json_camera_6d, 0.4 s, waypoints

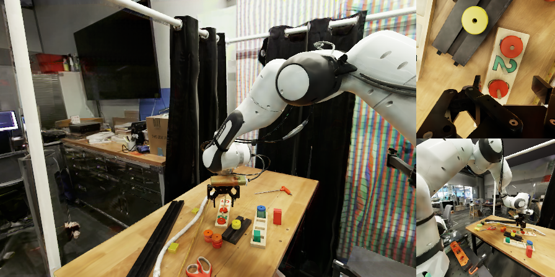R 68 299 895, 2 97 23, -100 3 -3, 70. Camera 561, -5 -97 -22
{"arm": {"position": [0.068, 0.299, 0.895], "rotation": [0.035, 0.232, -0.972, -0.999, 0.029, -0.029], "gripper": 0.070}}

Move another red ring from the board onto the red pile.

{"arm": {"position": [0.074, 0.314, 0.933], "rotation": [-0.031, 0.225, -0.974, -0.999, 0.035, 0.040], "gripper": 0.071}}
